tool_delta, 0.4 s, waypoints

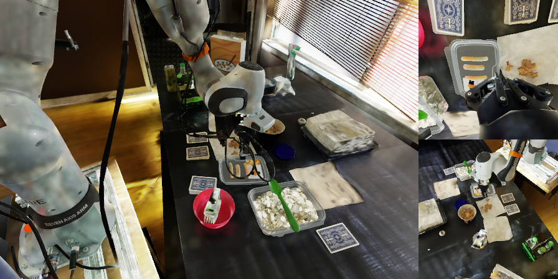R 111 549 548, 0 100 0, -3 0 100, 7. Camera 572, -2 65 76, 100 2 0

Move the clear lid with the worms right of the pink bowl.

R499481365501501498493
